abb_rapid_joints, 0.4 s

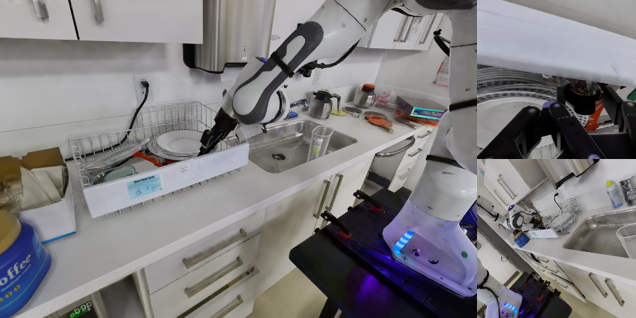R joints 26 20 5 -128 22 178 -12, 583 320 877, 39 29 -87, -37 92 14, 44. Camera -39 691 1252, 67 -55 -50, -60 -79 7
MoveAbsJ [26.3,20.3,4.6,-127.6,21.6,177.7,-12.5], vmax, fine, tool0;
g_MoveTo 44.4;

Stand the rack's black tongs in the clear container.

MoveAbsJ [26.4,21.1,4.9,-127.4,23.0,179.3,-13.7], vmax, fine, tool0;
g_MoveTo 44.0;
